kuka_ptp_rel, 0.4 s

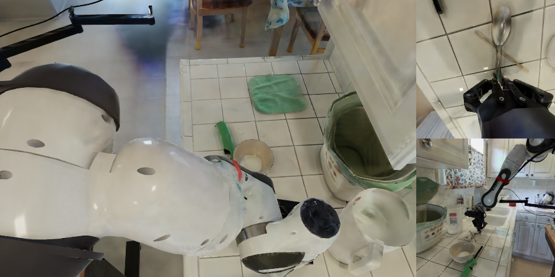R joints -22 48 14 -105 -19 151 109, 619 -93 13, 0 0 -100, 96 -26 0, 14. Camera 416 -238 834, 6 56 -83, 99 -11 0

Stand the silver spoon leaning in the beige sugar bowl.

PTP_REL {A1 -0.76, A2 -3.69, A3 1.03, A4 -1.81, A5 0.65, A6 -2.04, A7 -0.02}
GRIP(0.0)
